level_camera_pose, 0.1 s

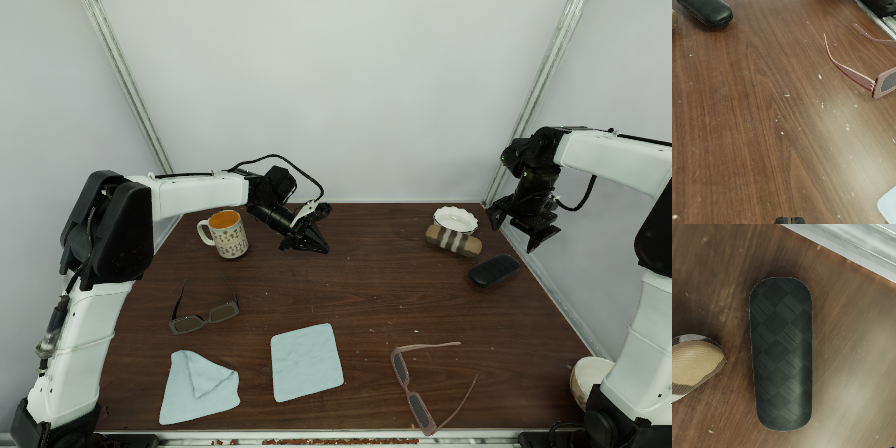R 427 429 474, 16 99 6, 45 -2 -89, 87. L -28 439 444, 82 51 -27, -30 -2 -95, 0. Camera 580, 0 63 77, 100 0 0
R607607369516599506545498411087 L493610361582551473470498405000

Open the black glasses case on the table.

R606617369516599506546498411086
